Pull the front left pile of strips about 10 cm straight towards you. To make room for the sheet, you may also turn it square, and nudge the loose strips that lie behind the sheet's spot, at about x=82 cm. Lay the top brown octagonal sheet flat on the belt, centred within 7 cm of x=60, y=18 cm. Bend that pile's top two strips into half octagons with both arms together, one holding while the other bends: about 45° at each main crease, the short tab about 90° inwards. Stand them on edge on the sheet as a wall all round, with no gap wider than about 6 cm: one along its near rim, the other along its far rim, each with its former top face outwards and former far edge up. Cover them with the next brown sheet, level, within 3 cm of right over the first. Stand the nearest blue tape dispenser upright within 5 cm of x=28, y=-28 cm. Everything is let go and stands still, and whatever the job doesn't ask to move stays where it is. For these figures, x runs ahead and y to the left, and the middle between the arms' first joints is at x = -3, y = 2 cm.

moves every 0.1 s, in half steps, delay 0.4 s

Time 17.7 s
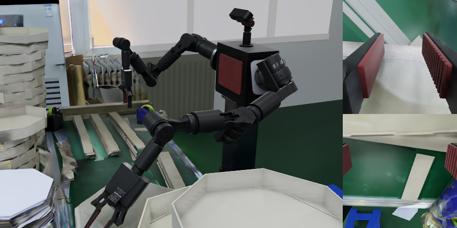C520 R435683786500600498463501593087e468651827 L441680490442579480422452540040e559614555

L498504501
L500500500
L500500500
hold
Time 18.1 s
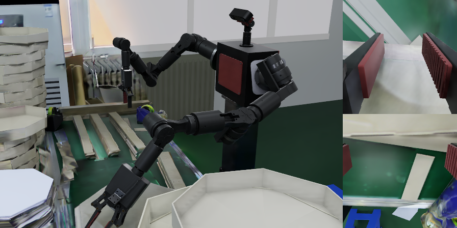C520 R435683786500600498463501593087e468651827 L441680490442579480422452540040e558615555

hold
L502500506
L506500513
L511500519
L514502522
L514502518
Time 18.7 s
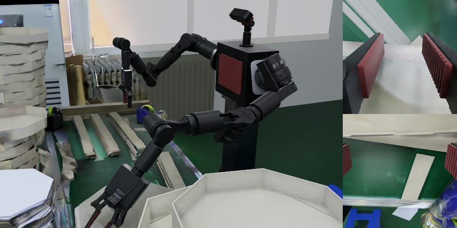C520 R435683786500600498463501593087e468651827 L441680490442579480422452540040e560615555

L514504518
L516502521
L512502519
L513504520
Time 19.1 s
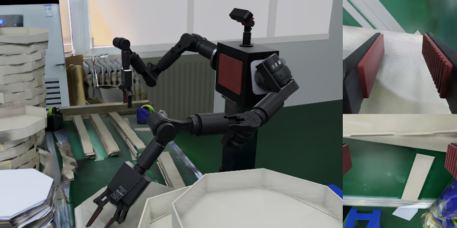C520 R435683786500600498463501593087e468651827 L442680494441579480422452540040e564618553

L515504524
L512502519
L514502518
L514502522
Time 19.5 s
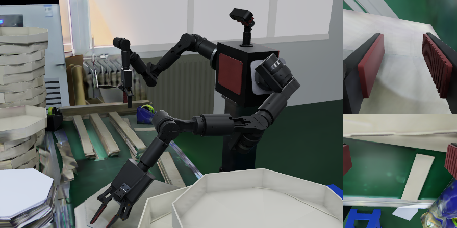C520 R435683786500600498463501593087e468651827 L445680498441578480422452540040e570620551

L512504519
L508504508
L505502502
L503480501
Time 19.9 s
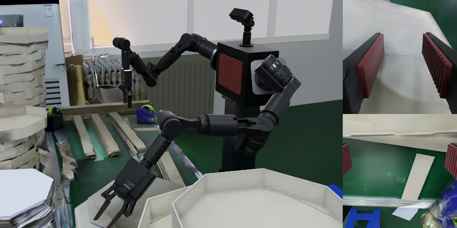C520 R435683786500600498463501593087e468651827 L447680502441578480422452540040e574621549

L503458501
L511454521494506487500
L524458540488512477500
L527456547484514474500
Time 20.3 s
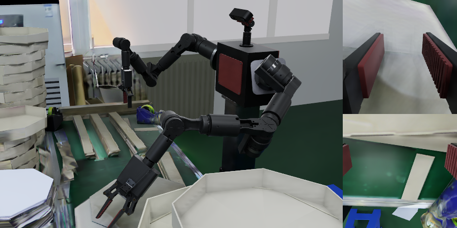C520 R435683786500600498463501593087e468651827 L448680504442579480422452540040e575620548

L526458550484514474500
L526458550484514474500
L526458550486514473500
L526458550484516472500
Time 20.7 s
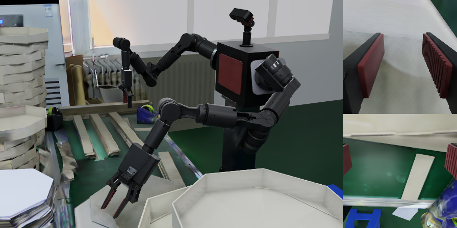C520 R435683786500600498463501593087e468651827 L453672511452585479419466548040e572615549

L526458550482516473500
L527458552482516473500
L527458552481516471500
L524458551479516472500
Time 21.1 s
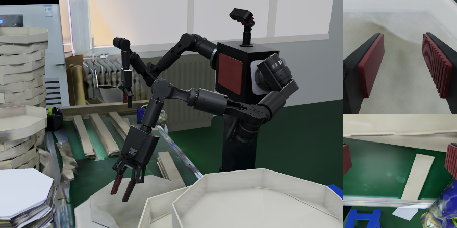C520 R435683786500600498463501593087e468651827 L459665519465590474419485557040e565610551

L524460551478516475500
L527460552479518476500
L527460552479518476500
L514474531487510486500
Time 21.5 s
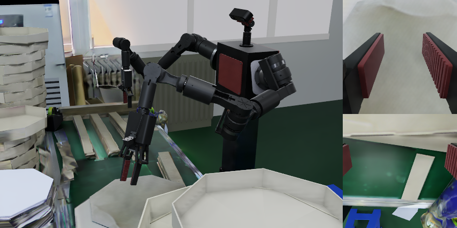C520 R435683786500600498463501593087e468651827 L466656530483591463427514567040e555605557

L500492511496502495500
hold
hold
hold
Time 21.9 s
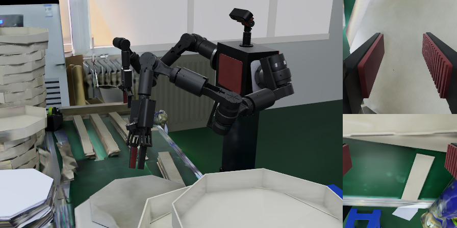C520 R435683786500600498463501593087e468651827 L470649540491588452438533572040e548602561

hold
L506504498497502497500e500504500
L517518493484504487500e495516509
L531536491466510478500e488532518
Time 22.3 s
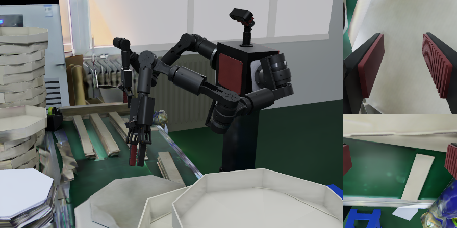C520 R435683786500600498463501593087e468651827 L470649539492587452438533571040e547602563

L540546496452516469500e484550529
L544548507440522463500e482566538
L541546530434528459500e484578548
L535546557433536461500e491588554
L531544587436542467500e501596556
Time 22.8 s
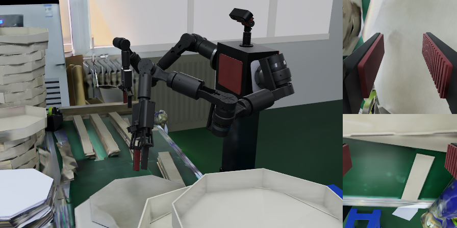C520 R435683786500600498463501593087e468651827 L476654537500576435448556565040e545609566

L532546613440546472500e510600559
L534550634449550478500e518598562
L542550643462550484500e527590556
L548548636473544488500e529580553
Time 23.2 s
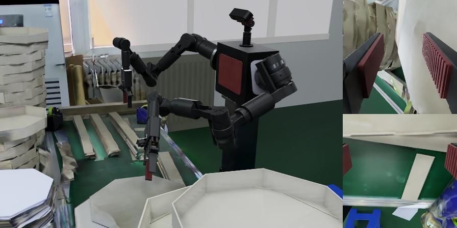C520 R435683786500600498463501593087e468651827 L483662547496537407479591537040e544624576

L548540621482538493500e529566546
L542530593489528496500e526550535
L528518555495518498500e516530521
L511510521497508499500e506512508
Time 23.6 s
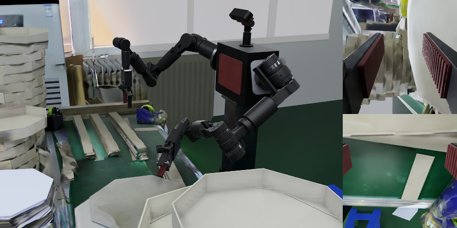C520 R435683786500600498463501593087e468651827 L490670570471511405497599513040e547640585

L502502506
hold
hold
hold
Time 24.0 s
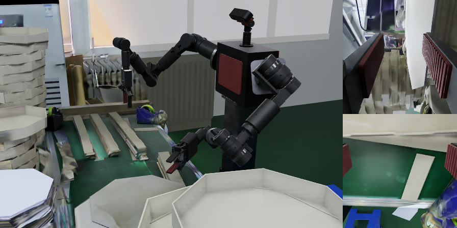C520 R435683786500600498463501593087e468651827 L497675586455506411502600505040e551649592

hold
L500512496500502500500
L500524491500506500500
L500526489500508500500
L502524488
L502524488
L502526488
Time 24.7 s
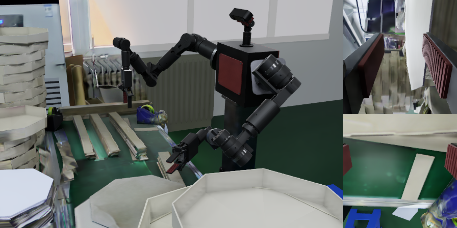C520 R435683786500600498463501593087e468651827 L497677586453505412502600505040e552650591

L503528488e521514493
L503526488e521514493
L496516482
L488504477
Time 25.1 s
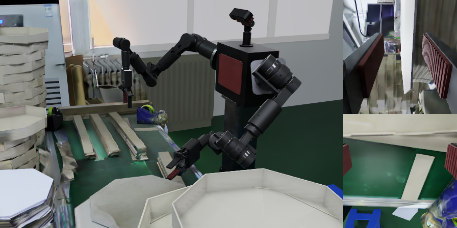C520 R435683786500600498463501593087e468651827 L497682584451505413502600505040e555651589

L486498473
L491500484
L491500484
L488500477
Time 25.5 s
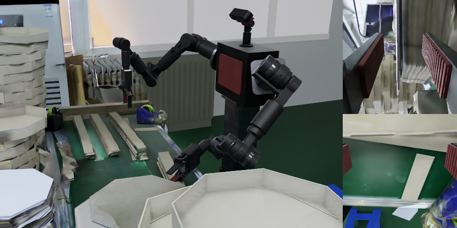C520 R435683786500600498463501593087e468651827 L497686581450506413502600505040e557652588

L486498473
L492500482
L497500493
hold
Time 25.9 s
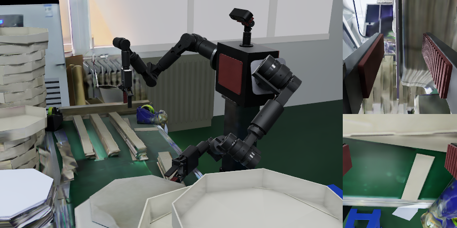C520 R435683786500600498463501593087e468651827 L495686577450506413503600505040e557651585

L500500500500502500460
L500500500500502500460
L500500500500500500470
L500500500500500500490
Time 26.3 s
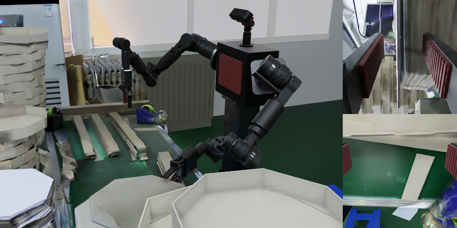C520 R435683786500600498463501593087e468651827 L493686574451505413502600505040e558649583

hold
hold
hold
L500478500
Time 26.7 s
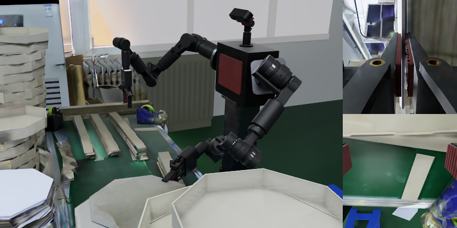C520 R435683786500600498463501593087e468651827 L493685574450505413502600504004e557649583

L498456501
L492434532
L482418564
L487448549
L495482518e496504511
Le506508499
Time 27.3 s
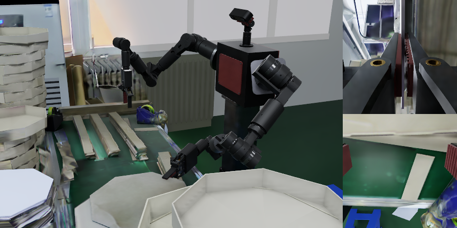C520 R435683786500600498463501593087e468651827 L493680575450505413502600505003e556648582

hold
hold
hold
L486506528501506497498e490502517
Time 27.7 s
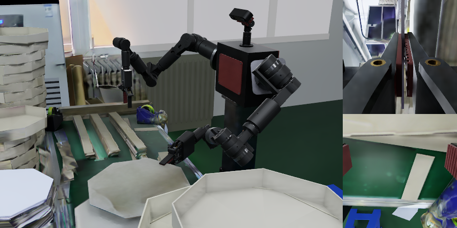C520 R435683786500600498463501593087e468651827 L491671583450505414501600505003e552646586

L453520608503520497498e465506565
L420526703503538497498e441506626
L410516775502550499498e434496668
L425496794501554502498e445484679
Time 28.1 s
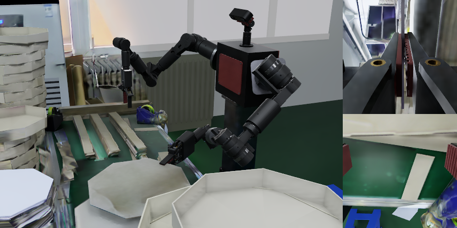C520 R435683786500600498463501593087e468651827 L491672583450506414502600505003e551647589

L451480763498548505498e465476659
L478480675498530505498e482480608
L494488577499512503498e495490548
L499496518
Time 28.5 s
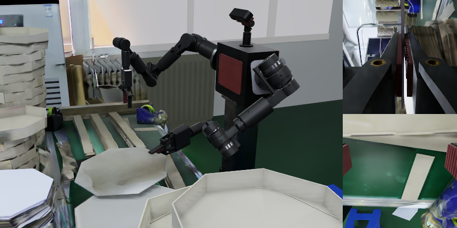C520 R435683786500600498463501593087e468651827 L474676632425508434506600505003e541646613

hold
hold
hold
L497550499507502486498e507510491
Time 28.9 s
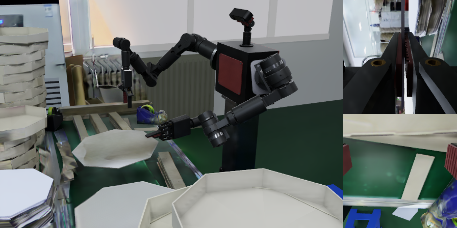C520 R435683786500600498463501593087e468651827 L472674654417506444504600504003e538644630

L503646501523502462498e522528475
L512670502527500458498e526532474
L513594499516498478498e516520487
L506522498504498494498
hold
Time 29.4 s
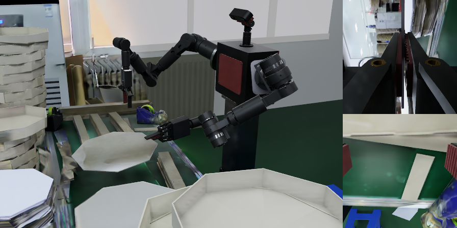C520 R435683786500600498463501593087e468651827 L471681655417514446511599508003e538644629

hold
hold
hold
L500512500
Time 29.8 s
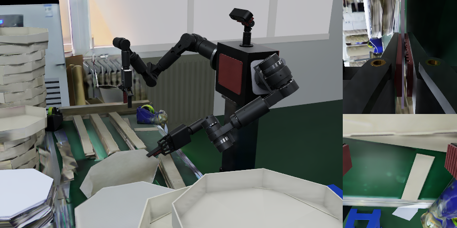C520 R435683786500600498463501593087e468651827 L473698655421531448526595518003e541648626

L500522500
L500518500
L500510500
L500510500509500490521
L497514499516500478521
L497516497520500472528
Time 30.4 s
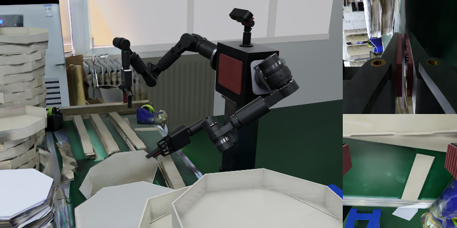C520 R435683786500600498463501593087e468651827 L472700655421531447526595517003e542649626

L497518497520500472515
L497520497520500472517
L496520495520498472511
L494522496520498472516
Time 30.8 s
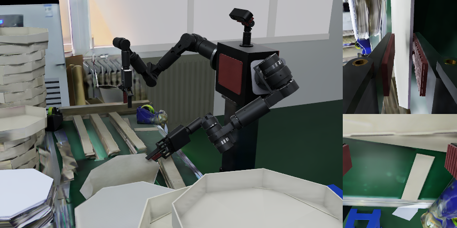C520 R435683786500600498463501593087e468651827 L472704655426546451538589525024e541647621

L494522496520500472511
L493524494520500472516
L493524494520498472511
L495526498520498472508
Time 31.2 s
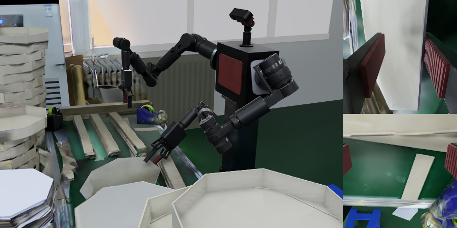C520 R435683786500600498463501593087e468651827 L472709654438567459556574537041e539644613

L499528498520498472500
L503528501520498472500
L503528501520498472500
L504516505513498484500
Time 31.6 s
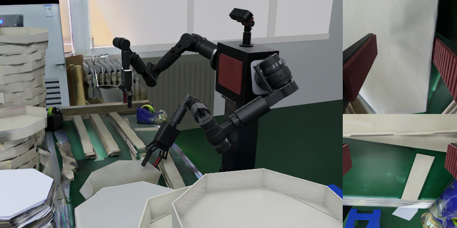C520 R435683786500600498463501593087e468651827 L471714654454584470570555545056e538641606

L506502504505496496500
L509500507
L512500508
L507500506
